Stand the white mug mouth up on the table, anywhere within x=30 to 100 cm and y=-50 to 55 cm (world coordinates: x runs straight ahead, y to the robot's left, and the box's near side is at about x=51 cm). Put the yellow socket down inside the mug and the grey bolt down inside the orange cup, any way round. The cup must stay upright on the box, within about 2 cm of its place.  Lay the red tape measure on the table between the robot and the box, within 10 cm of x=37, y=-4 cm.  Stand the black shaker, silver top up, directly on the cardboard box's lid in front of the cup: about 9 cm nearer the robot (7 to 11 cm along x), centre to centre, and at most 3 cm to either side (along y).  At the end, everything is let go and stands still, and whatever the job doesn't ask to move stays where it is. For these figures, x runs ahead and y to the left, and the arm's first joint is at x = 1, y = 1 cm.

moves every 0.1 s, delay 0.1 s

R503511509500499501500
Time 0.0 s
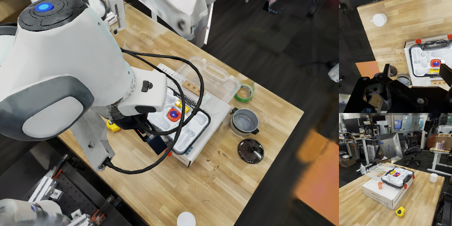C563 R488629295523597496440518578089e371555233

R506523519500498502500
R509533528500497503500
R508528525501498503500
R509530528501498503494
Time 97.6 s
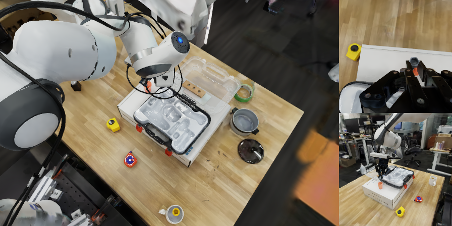C563 R473699390459587527554499584018e430580296

R493493516504499508490
R490492515504498507490
R488491514504498506490
R488491512504499506490
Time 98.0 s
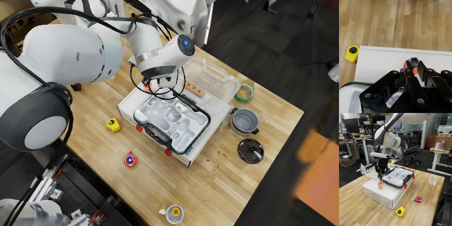C563 R474700391457586528555500584018e432582297

R489491511503499506490
R492493509503499504490
R496496506502499503490
R498499503
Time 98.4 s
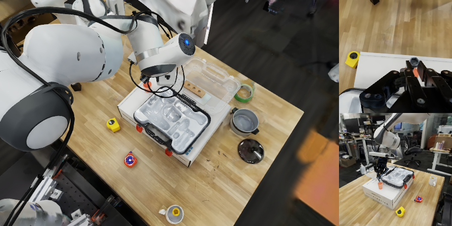C563 R472698393453583530554500584018e432583297

hold
hold
hold
hold
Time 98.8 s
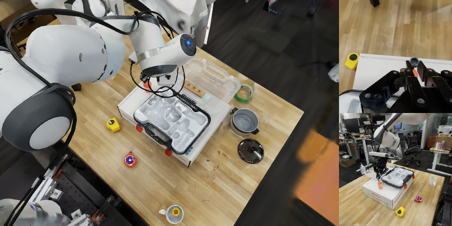C563 R471698394452582530554500584018e433583297

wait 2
R502506498
R503514497
R503513497
R505517497
R506517499
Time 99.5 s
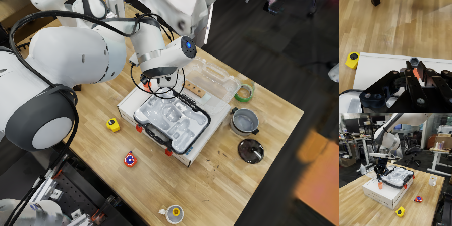C563 R471700393451582530553501585018e433584297

R507516500
R506513501
R506511502
R507511502
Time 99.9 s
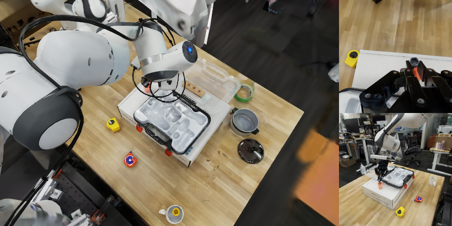C563 R472704392450582529553502585018e435586298

R507511502501501497490
R508513501501501497490
R507513501500501497490
R507511502
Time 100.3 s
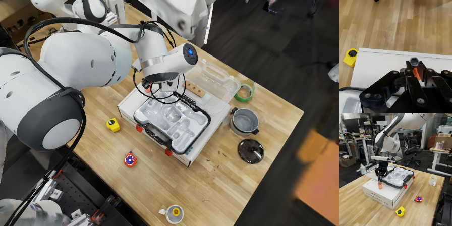C563 R472706392450582529553502585018e435588299

R506508502
R506505502501501497490
R506504502501501497490
R506504502501501497490
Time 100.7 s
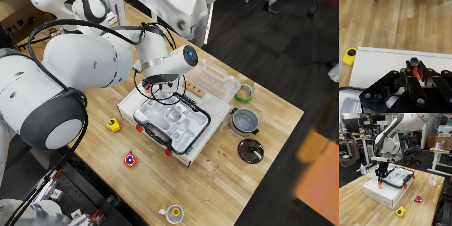C563 R472708392450582529553502585018e436588299

R505504502
R504503501
R501502501
hold
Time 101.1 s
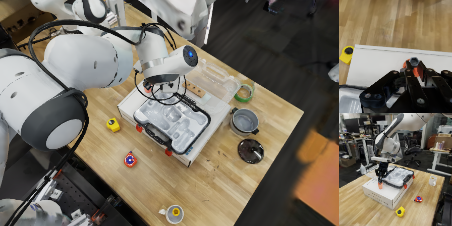C563 R474708392452582530553500585018e436589299

hold
hold
R498500499
R498500499
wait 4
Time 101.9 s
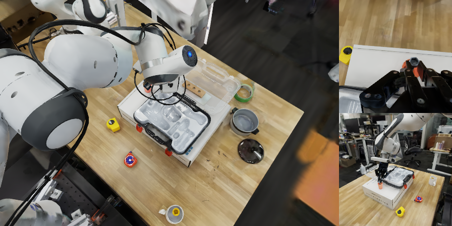C563 R474709392453583531553499585018e436589299

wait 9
R500499499499500500514
R500500499499500500510
R500500499499500500510
hold
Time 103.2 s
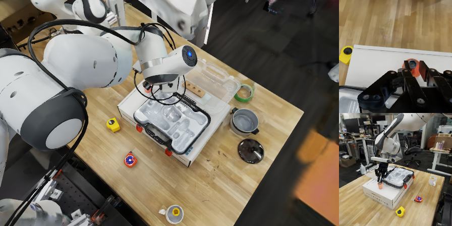C563 R474709392453583531553499585026e436589299

hold
hold
hold
hold
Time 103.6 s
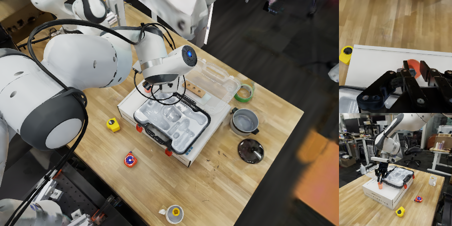C563 R474709392453583530553499585028e436588299

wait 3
R499484499
R498469499
R492468500500498499500
R486472499499496499500
